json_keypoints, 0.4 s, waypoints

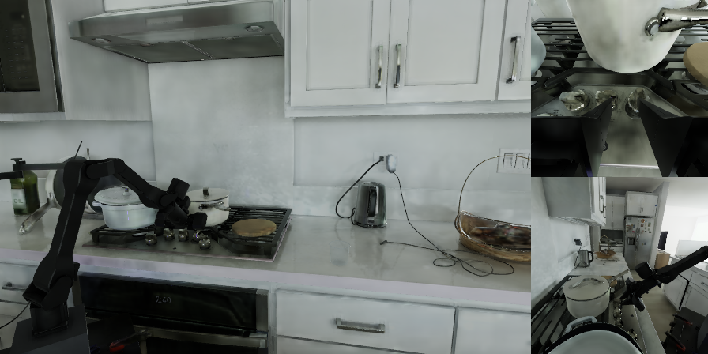R 432 288 71, 53 58 -63, 74 -68 0, 35. Camera 78 -829 456, 53 83 -17, 84 -54 -1
{"arm": {"points": [369.0, 218.5, 145.7, 411.7, 306.3, 70.7, 452.4, 269.0, 70.4]}}

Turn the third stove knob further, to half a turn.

{"arm": {"points": [350.8, 230.7, 138.1, 389.5, 320.7, 63.1, 433.0, 283.6, 62.9]}}
